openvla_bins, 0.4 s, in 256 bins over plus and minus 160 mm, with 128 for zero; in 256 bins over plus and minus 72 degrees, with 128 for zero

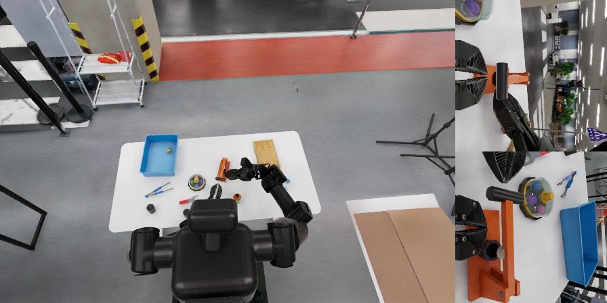R -6 144 1532, -82 13 55, 22 -82 53, 0. L -57 199 1484, 19 -74 64, 98 16 -10, 3. Camera 1405, 1 -54 -84

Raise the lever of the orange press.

128 128 128 128 128 128 0 129 128 128 127 128 128 7
